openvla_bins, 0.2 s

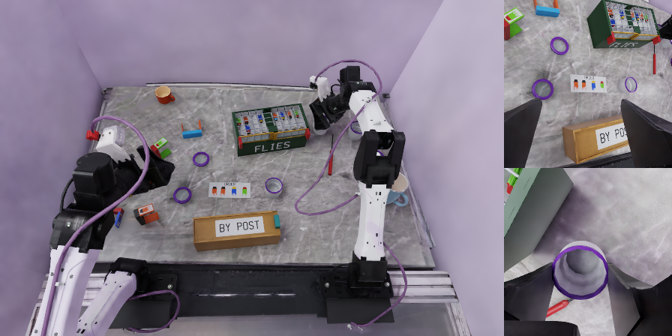R 251 -168 1139, -43 9 90, 69 -61 39, 57. L -238 2 779, 26 -53 81, 90 -18 -41, 87. Camera 965, 2 -51 -86

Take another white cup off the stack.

128 131 134 127 128 129 44 128 128 128 128 128 128 255
